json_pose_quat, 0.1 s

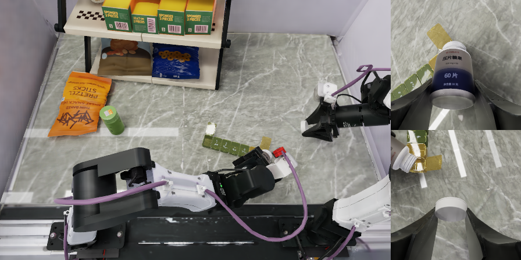R 280 -304 113, 21 79 -58, 96 -26 -1, 38. L 185 -163 65, 64 -62 -45, -76 -60 -26, 50. Camera -52 32 755, 45 -2 -89, -1 -100 2
{"right": {"position": [0.280, -0.304, 0.113], "rotation": [0.281, -0.707, -0.538, -0.363], "gripper": 0.038}, "left": {"position": [0.185, -0.163, 0.065], "rotation": [0.123, 0.732, -0.433, 0.512], "gripper": 0.050}}

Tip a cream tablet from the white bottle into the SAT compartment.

{"right": {"position": [0.280, -0.304, 0.114], "gripper": 0.000}, "left": {"position": [0.186, -0.158, 0.076], "rotation": [0.098, 0.742, -0.446, 0.491], "gripper": 0.008}}
